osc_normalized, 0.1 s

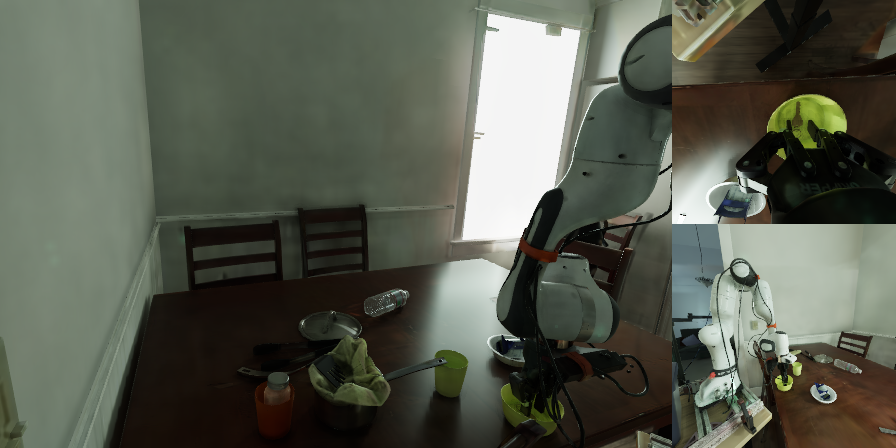R 269 -220 30, 1 -3 -100, 55 83 -2, 31. Camera 195 587 575, 59 -77 -23, -79 -62 4

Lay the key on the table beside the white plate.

[0.000, 0.003, -0.013, 0.000, 0.000, 0.000, 0.25]
